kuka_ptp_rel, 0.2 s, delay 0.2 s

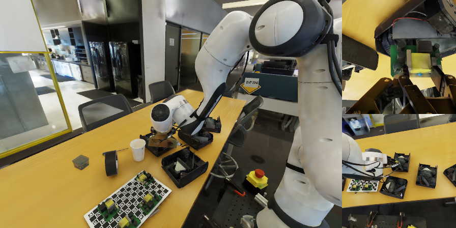R joints 11 18 -9 -129 -85 148 130, 604 -42 145, 45 -52 -72, 77 63 3, 35. Camera 117 462 603, 59 -68 -42, -74 -67 4

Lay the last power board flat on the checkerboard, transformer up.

PTP_REL {A1 -0.64, A2 -0.17, A3 2.43, A4 1.47, A5 13.87, A6 -1.63, A7 -8.29}
GRIP(0.4)
